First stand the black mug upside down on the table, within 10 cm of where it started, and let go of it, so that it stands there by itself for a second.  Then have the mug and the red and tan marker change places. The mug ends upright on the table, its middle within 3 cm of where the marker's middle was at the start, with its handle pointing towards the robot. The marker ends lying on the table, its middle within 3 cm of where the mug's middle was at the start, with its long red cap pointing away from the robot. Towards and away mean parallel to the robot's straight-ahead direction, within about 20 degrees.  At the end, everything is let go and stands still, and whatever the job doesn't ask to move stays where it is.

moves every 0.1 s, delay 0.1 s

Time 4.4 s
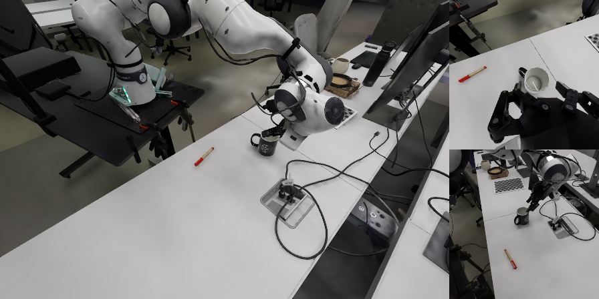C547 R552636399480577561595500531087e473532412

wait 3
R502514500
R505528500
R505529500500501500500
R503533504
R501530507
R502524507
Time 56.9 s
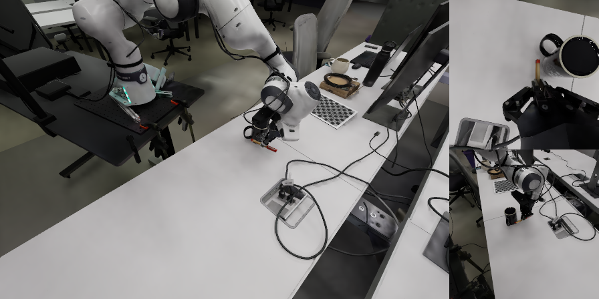C547 R547658404471593523555496583012e475523421

R508508500497490503490
R502508498497494503490
R499506496497496504490
R498505496497496504490
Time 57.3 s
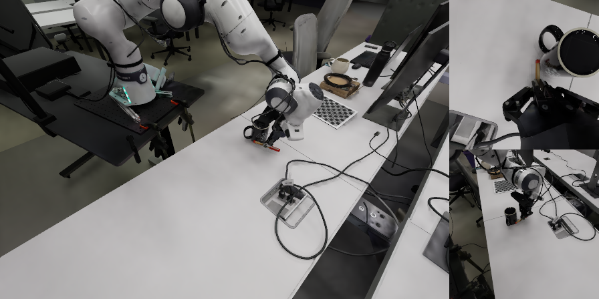C547 R549661405471593522551496586012e477528422

R498505496497496504490
R499503496497497503490
R499504497497497503490
R499504497497497503490
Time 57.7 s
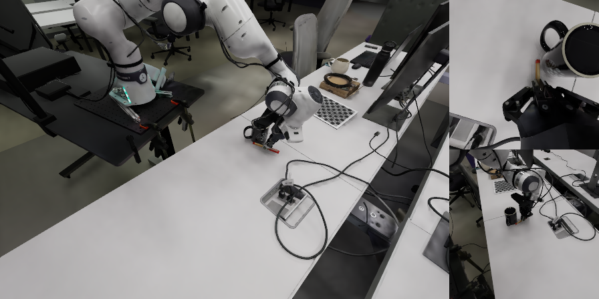C547 R549663405470593522551496586012e477530422

R499504496497497503490
R499503496497497503490
R500501496497497503490
R500499496497497503490
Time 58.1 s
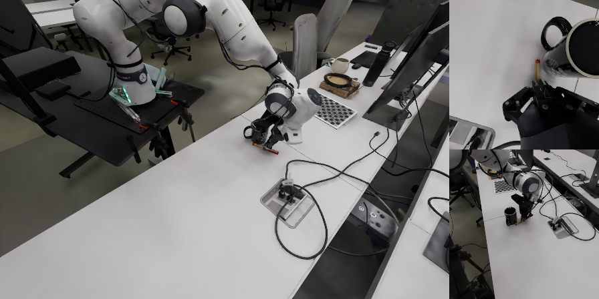C547 R549665405470593522551496586012e478532422

R500498497497497503490
R499497497497497503490
R498498497497497503490
R498498497497497503490
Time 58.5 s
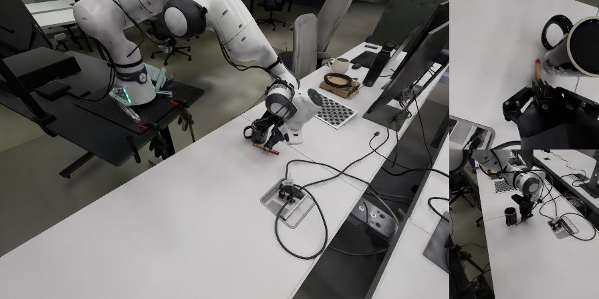C547 R549665405469593521550497586012e478532422

R499498498497498502490
R499499498
hold
hold
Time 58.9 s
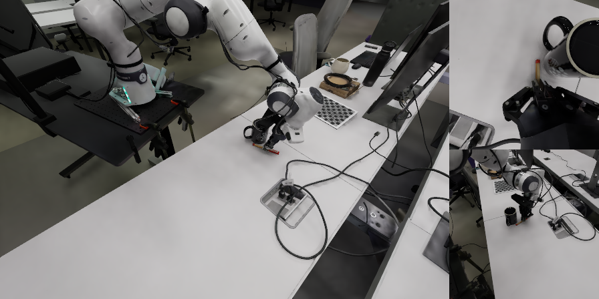C547 R549665404467593518547499588012e478533423

hold
hold
hold
hold
